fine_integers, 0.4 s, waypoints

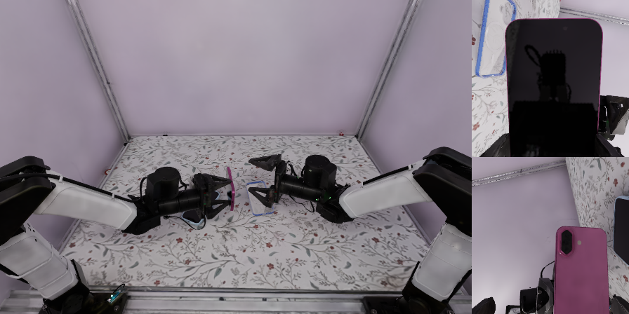R 293 -30 183, 40 91 -8, -20 0 -98, 94. L 257 47 153, 43 -88 -22, 26 -11 96, 71. Camera -175 4 651, 76 2 -65, 2 -100 -2
29252,-2960,18292,-15804,4893,-1772,9437,25659,4688,15298,17032,5662,1902,7123

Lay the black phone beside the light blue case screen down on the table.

29110,-2513,18185,-15884,4901,-1491,9437,25706,4100,18804,15760,5224,1796,2975
